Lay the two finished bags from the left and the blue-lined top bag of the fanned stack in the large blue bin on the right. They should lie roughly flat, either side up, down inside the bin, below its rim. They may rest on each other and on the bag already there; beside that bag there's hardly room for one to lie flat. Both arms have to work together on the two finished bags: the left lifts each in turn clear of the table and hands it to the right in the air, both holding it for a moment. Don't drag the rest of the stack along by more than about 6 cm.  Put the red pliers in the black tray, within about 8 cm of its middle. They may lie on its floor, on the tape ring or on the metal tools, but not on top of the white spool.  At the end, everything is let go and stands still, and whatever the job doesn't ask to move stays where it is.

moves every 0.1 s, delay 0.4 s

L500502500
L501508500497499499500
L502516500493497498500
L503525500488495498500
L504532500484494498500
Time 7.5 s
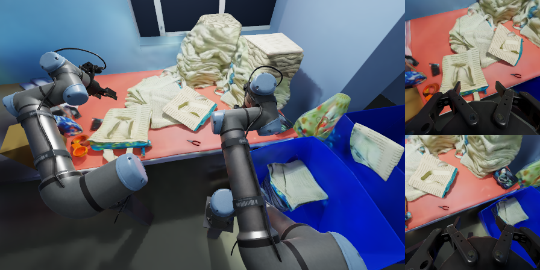C551 R554645391509589544599498485088 L372642420509588546599497487087

L506539499481493499500
L508545498479493501500
L510549496477492504500
L512552495476492507500
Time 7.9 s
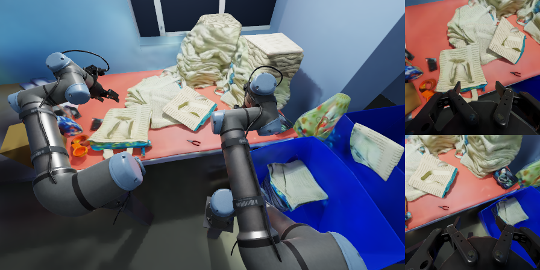C551 R554645391509589544599498485088 L373648420509592538599493491087

L513554493475491511500
L513553493476493515500
L514552492478494519500
L515550492480496523500
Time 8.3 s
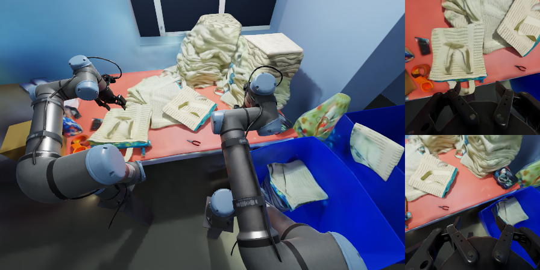C551 R554645391509589544599498485088 L376665419505599512600495503087

L515547493484498527500
L516545494487500530500
L517540497492503531500
L519538499495506531500
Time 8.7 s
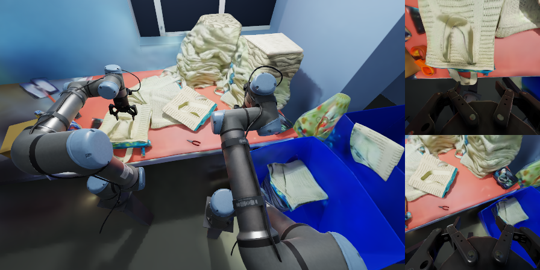C551 R554645391509589544599498485088 L381684417486597482598516510087

L521534502499509531500
L523531504502511529500
L525528506505513527500
L526526507507514524500
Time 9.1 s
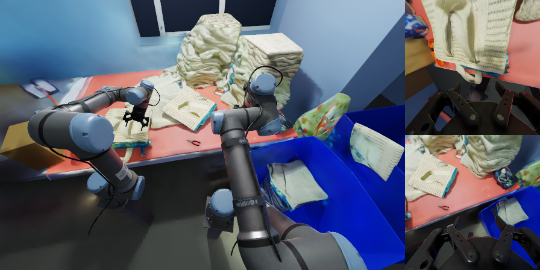C551 R554645391509589544599498485088 L387700415451581468585553505087

L527524507509515521500
L527521506509514517500
L525519504508513514500
L521516503506511511500
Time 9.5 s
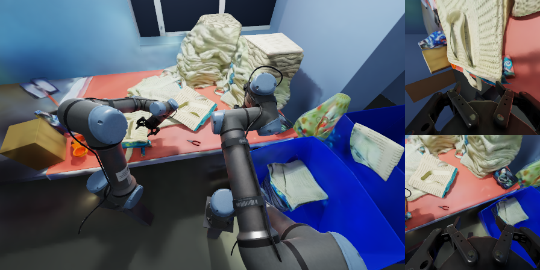C551 R554645391509589544599498485088 L396712416422558479560580496087

L516512503505509508500
L510507502503505504500
L505503501502502502500
hold
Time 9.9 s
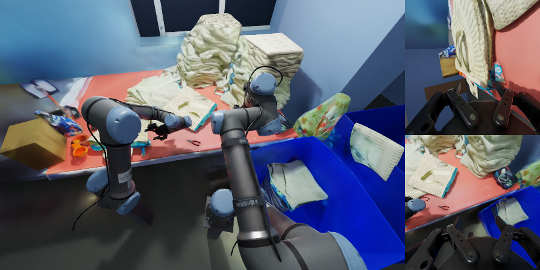C551 R554645391509589544599498485088 L405719418409541499541591496087

hold
hold
hold
L495503501
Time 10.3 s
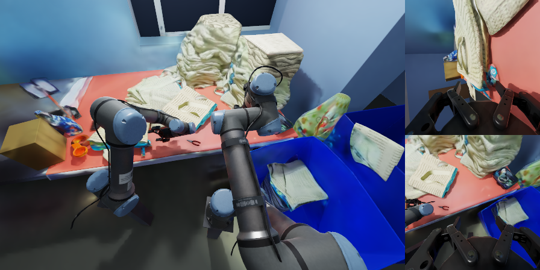C551 R554645391509589544599498485088 L408722418407536506536593497087

L490506501500501499500
L485509501
L486508502
L490505502500501499500
L490505501
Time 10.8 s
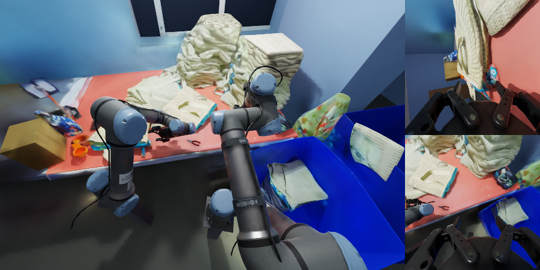C551 R554645391509589544599498485088 L408722419407536507536593497087

L489506501
L486508501500501499500
L486508502
L490505501
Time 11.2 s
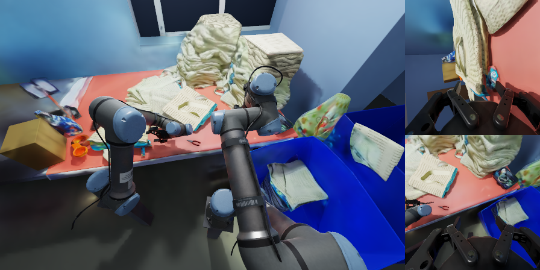C551 R554645391509589544599498485088 L403725419407537508537593497087

L489502501
L487500501
L483500501
L484499502
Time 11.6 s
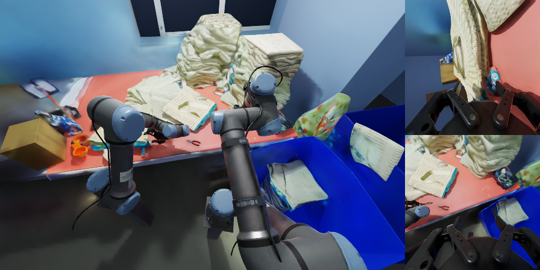C551 R554645391509589544599498485088 L399728420408538509538593496087

L483500502
L483500502
L483500502
L488499501
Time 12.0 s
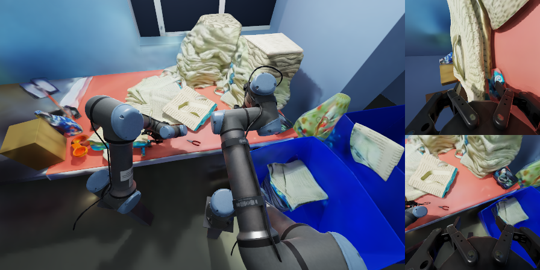C551 R554645391509589544599498485088 L394728420408538509538593496087

L491490501501500508500
L494481500502500516500
L496485501502500514460
L499494501501500505460
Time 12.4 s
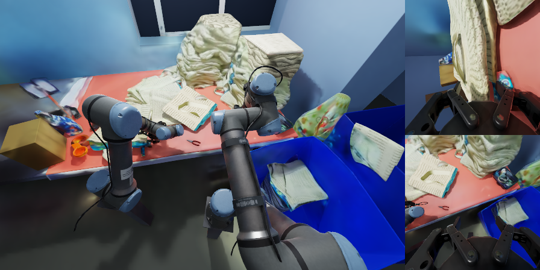C551 R554645391509589544599498485088 L388729421408538509538593496087

L500501500500500500460
L500500499500500500460
L499499499500500500460
L499500500500500500460
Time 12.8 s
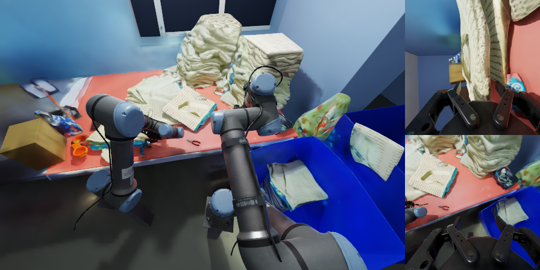C551 R554645391509589544599498485088 L386724421403524509524597498078

L499500500500500500460
L500500500500500500461
L500500500500500500461
L500500500500500500461
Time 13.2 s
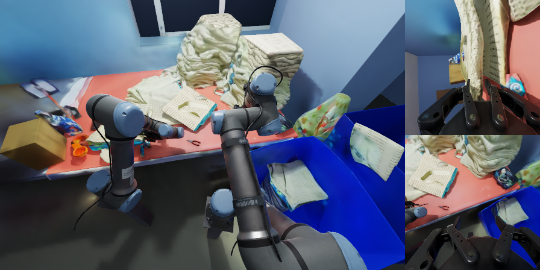C551 R554645391509589544599498485088 L386724421404524510524597497040

hold
hold
hold
hold
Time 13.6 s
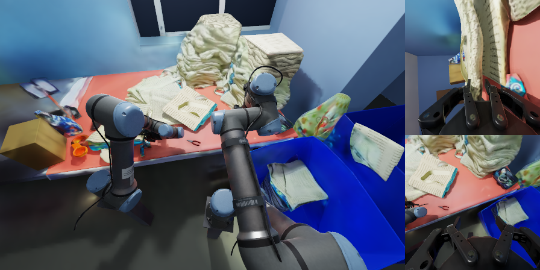C551 R554645391509589544599498485088 L386724421404524510524597497038

L498481500500500505490
L497463500501500510490
L496447502502500511490
L497446502502500509465
L497444501501500507466
L497444501501500506466
L498465501501500503490
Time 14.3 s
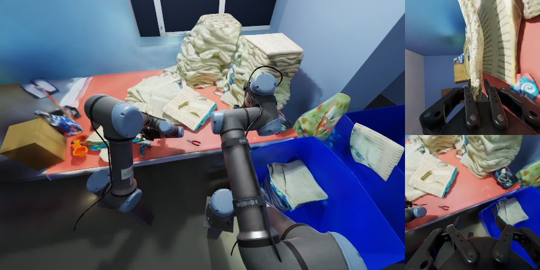C551 R554645391509589544599498485088 L385716421402517509517599497034

L499485501
hold
hold
hold
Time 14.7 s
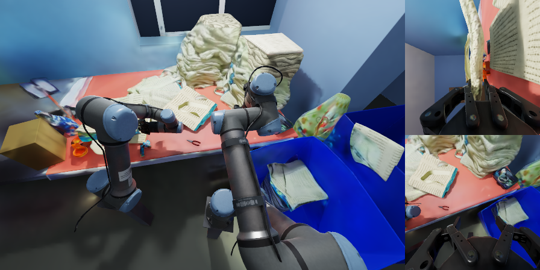C551 R554645391509589544599498485088 L384697421401508509508600498034

L504493501500502499490
L509486502500504497490
L521470505499508494490
L528460506499510492490
L532454507498513491490
L531457507498515491490
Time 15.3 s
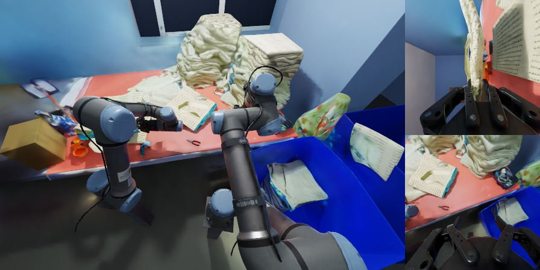C551 R554645391509589544599498485088 L385694421401508511508600499034

L528464507498519493490
L525471506498521495490
L522476506498522497490
L521476506498522497490
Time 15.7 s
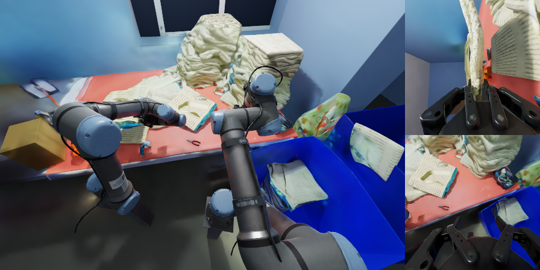C551 R554645391509589544599498485088 L394680424404518523518598495033

L521478505499522497490
L519480504500521497490
L514486502500514499490
L513487503503515500490
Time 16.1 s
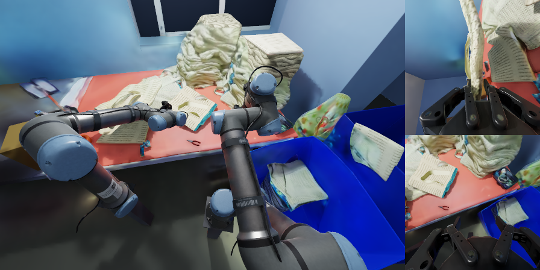C551 R554645391509589544599498485088 L403669426415525546522597487033

L513488504504515501490
L511491502504514501490
L512490502505515501490
L514489503507517501490
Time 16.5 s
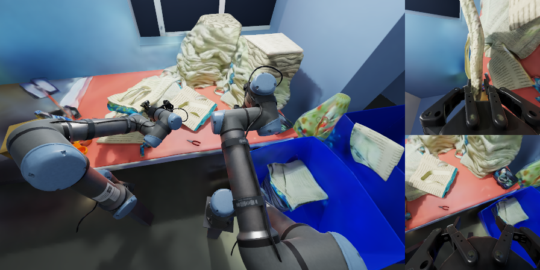C551 R554645391509589544599498485088 L409663428429528564521596482033

L517487504509521502490
L517488504509521502490
L517488504508521502490
L517487504508521502490
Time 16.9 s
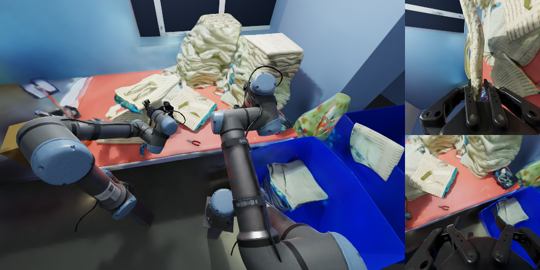C551 R554645391509589544599498485088 L414659429442523578518597485033

L517486504509521502490
L516485503509520501490
L517486503509520501490
L517486503509520501490
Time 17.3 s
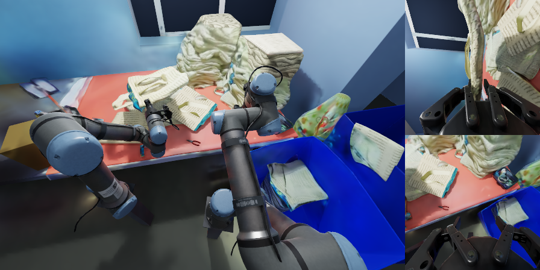C551 R554645391509589544599498485088 L420654431465512593512599492033

L516486503509520501490
L515486502508519501490
L511489501506515501490
L508492501504510501490
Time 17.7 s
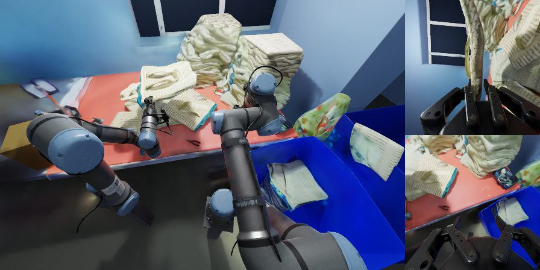C551 R554645391509589544599498485088 L426649432490501599509600500033

L503496500502505500490
L501498500
hold
hold
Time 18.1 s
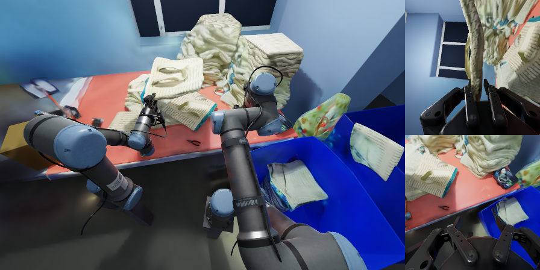C551 R554645391509589544599498485088 L431645433512492599509599507033

hold
R498500501499499501500
R492501504497498503500
R484501508495495505500
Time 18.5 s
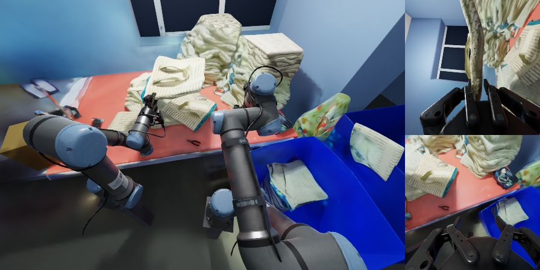C551 R554645391509589544599498485088 L432645433515491598509599508033

R475501512492493508500
R467501516490490512500
R460500520488489515500
R456498524487488518500
R453495528486487521500
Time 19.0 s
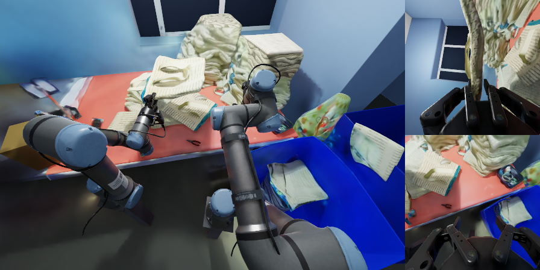C551 R550645392503591540599502489088 L432644433515491598509599508033

R451492532486488524500
R451489537488489526500
R453485543489491528500
R459483548490492530500
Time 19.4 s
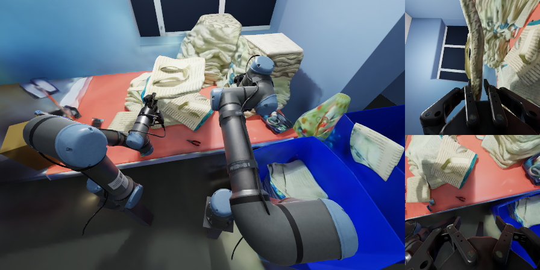C551 R535645400480595524598521501088 L432644433515491598509599508033

R464480553491494531500
R471480557493497530500
R478480561495500529500
R486482562496502528500
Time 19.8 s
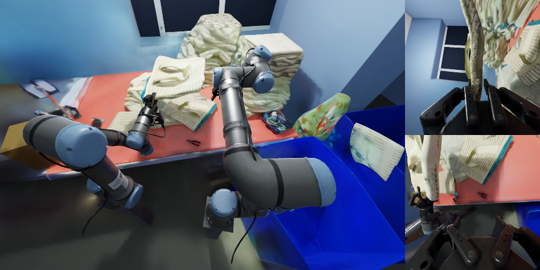C551 R517640414447585505585553508088 L432644433515491598509599508033

R494483561498503526500
R500486558498504523500
R504490552499505520500
R506493544499505516500
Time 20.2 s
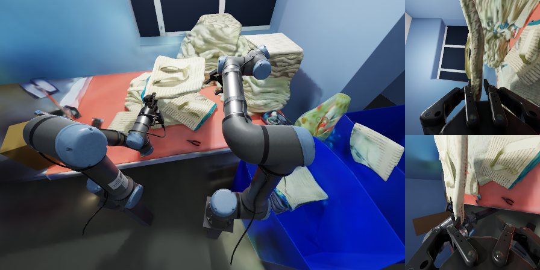C551 R506633434419558496558581505088 L432644433515491598509599508033

R506496533500504512500
R505497521500503507500
R503500509500501503500
R501500503
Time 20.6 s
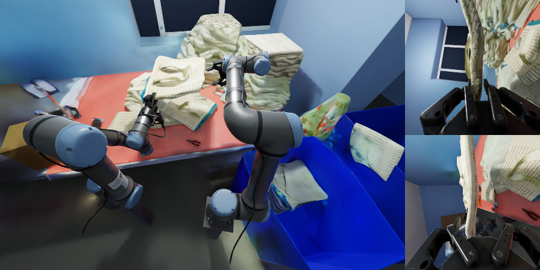C551 R506628455406533499533594500088 L432644433515491598509599508033

hold
hold
hold
R495502501
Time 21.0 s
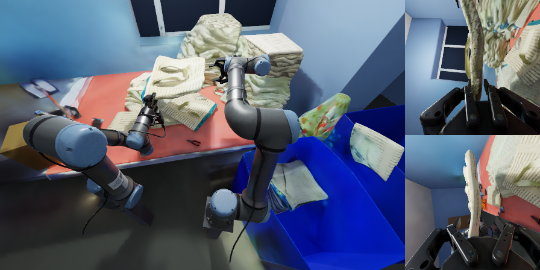C551 R507627462403525502525597499088 L432644433515491598509599508034

R489504501
R484505501499500500500
R484504500
R484503500498501500500
R484504500
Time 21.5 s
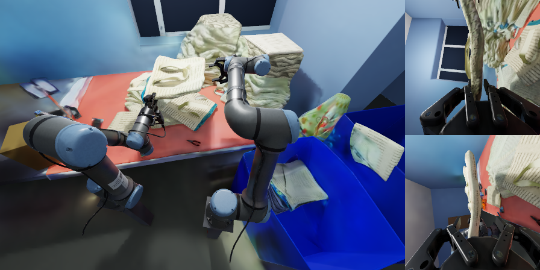C551 R506628462403525502525597499088 L432644433515491598509599508034

R488502500
R490502500
R490502499
R488502499
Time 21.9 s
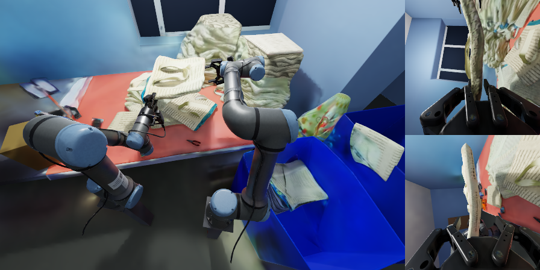C551 R501630463403525502525597498088 L432644433515491598509599508034

R488502499
R490501500
R491502499
R492501499
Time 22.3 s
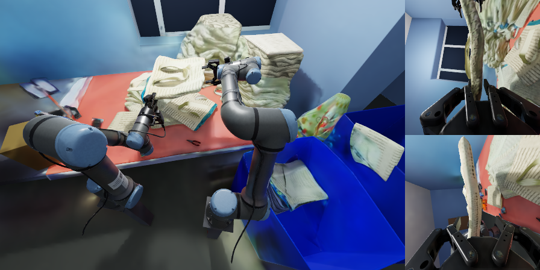C551 R497631463403525503525597497088 L432644433515491598509599508034

R492501499
R493500499
R494501499
R494501499
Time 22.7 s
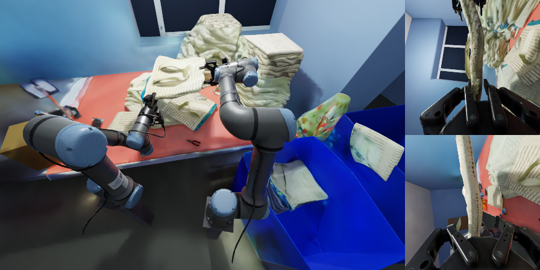C551 R493632463403525503525597497088 L432644433515491598509599508034

R495501499
R495501499
R496500499
R496500499
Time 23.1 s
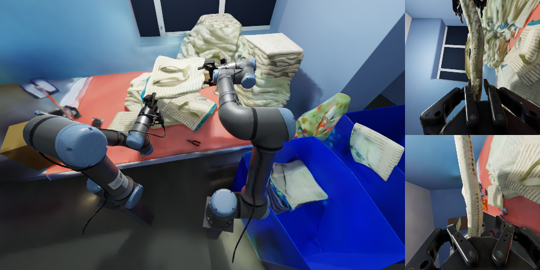C551 R491632463403525503525597497088 L432644433515491598509599508034

R497500499
R497501499
R497500499
R497500499
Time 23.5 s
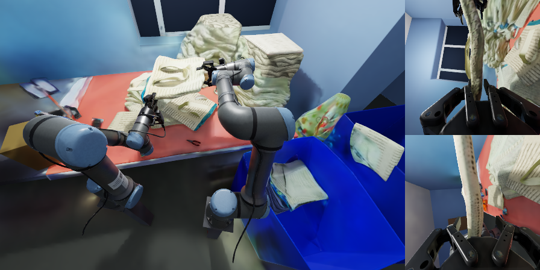C551 R489633463403525503525597497088 L432644433515491598509599508034

R497500499
R497501499
R497501499
R498498500500500500460
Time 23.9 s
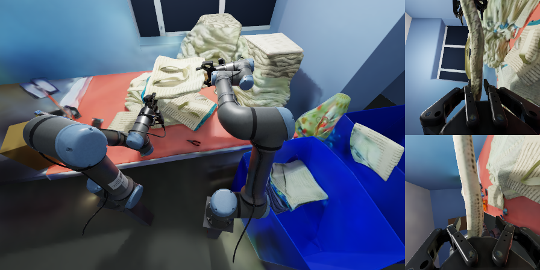C551 R488633463403525503525597497088 L432644433515491598509599508034

R499496500500500500460
R500496500500500500460
R500498499500499500460
R500499499500499500460
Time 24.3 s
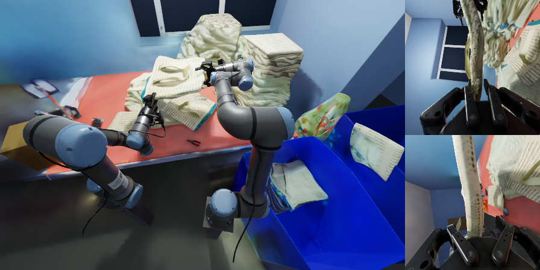C551 R487633463403525503525597497087 L432644433515491598509599508034

R500499499500500500460
R500500500500500500461
R500500500500500500462
R500500499500500500463
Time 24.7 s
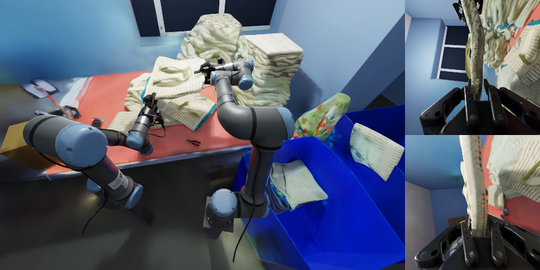C551 R487632463403525502525597497042 L432644433515491598509599508034

R500500500500500500463
hold
hold
hold
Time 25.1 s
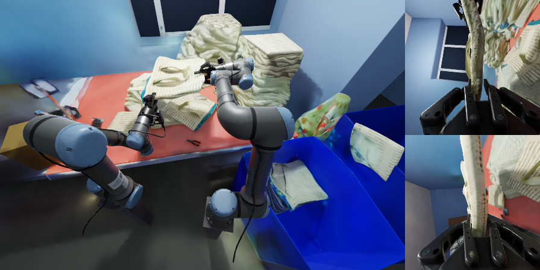C551 R487632463403525502525597497037 L432644433515491598509599508034

L501500500500500500540
L501500500500500500540
L501500500500500500540
L500500500500500501540
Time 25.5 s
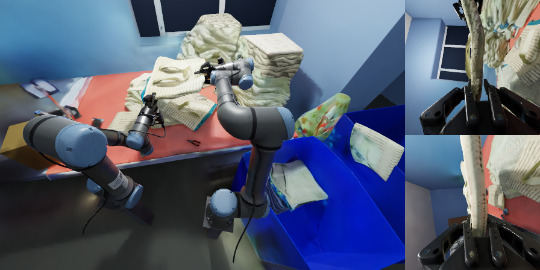C551 R487632463403525502525597497037 L432644433515491598509599508034

L500500500500500501532
L500500500500500500520
L500500500500500500507
hold
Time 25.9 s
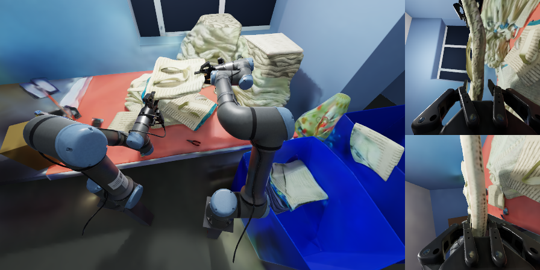C551 R487632463403525502525597497037 L432644433515491598509599508061

hold
hold
hold
hold
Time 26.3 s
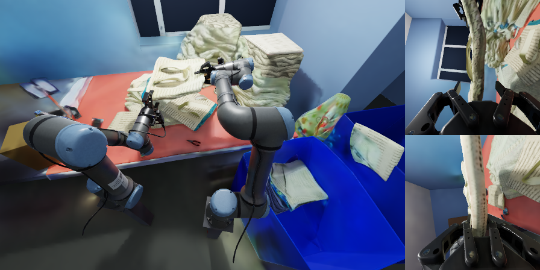C551 R487632463403525502525597497037 L432644433515491598509599508087

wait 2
R510488497 L498489486
R521477495 L496477473
R533464492 L493464459
R535461491 L493462457
R530461481501502499490 L485464469494495499500
R523465472501503499490 L477467483487491499500
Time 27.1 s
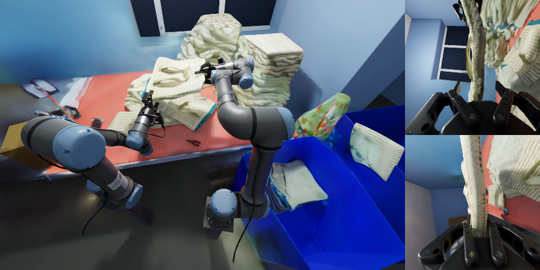C551 R489630462403525502525597497037 L432642431515491598508599508087

R519467465501504499490 L471467492483488499500
R519467465500504500490 L471467491483489499500
R519468465500505499490 L472468492483489499500
R519468465500505499490 L471467492483489499500
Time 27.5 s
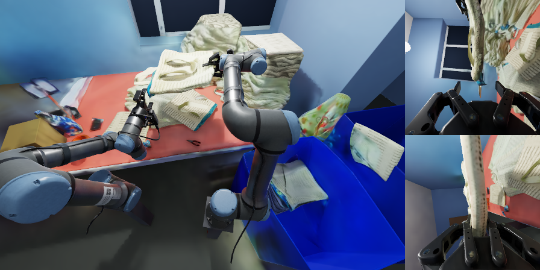C551 R500617458403525503525597497037 L428630418512495599508600504087

R519468465501504499490 L471468492483488500500
R519468465501504499490 L471468492483488499500
R519467465501504499490 L471468492482488499500
R519466465500505499490 L471468492482489499500
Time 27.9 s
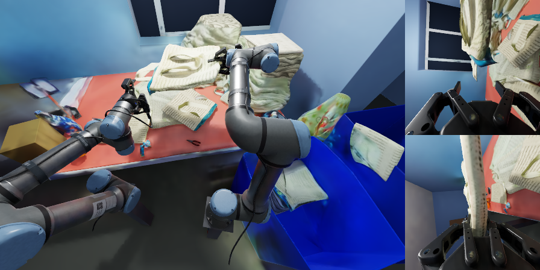C551 R507605445404526508526597496036 L417618415498518598510598482087

R519467466500504499490 L471468491483489500500
R519467465501504499490 L472468492483488499500
R519467465501504499490 L472468492483488499500
R519467465501505499490 L472468493482488499500
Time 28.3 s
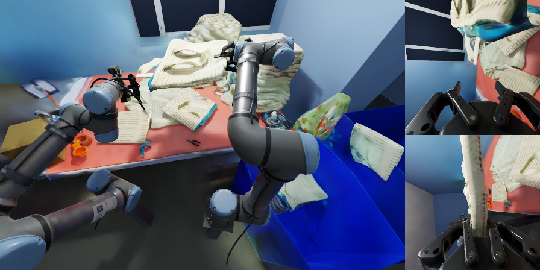C551 R514593433405527513526596495036 L407607412484540590515591462087

R512479478500503499490 L482481496489493500500
R505491490 L493492499495497500500
hold
hold
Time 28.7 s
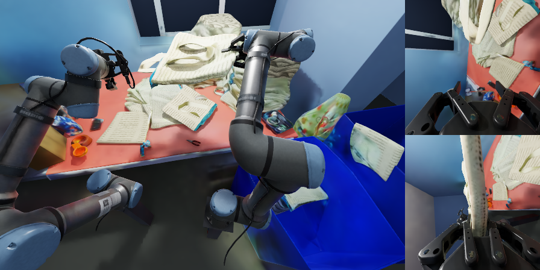C551 R521581421406527518527596494036 L396595408472559576523581446087

hold
hold
R504503500
R517510502500503500490
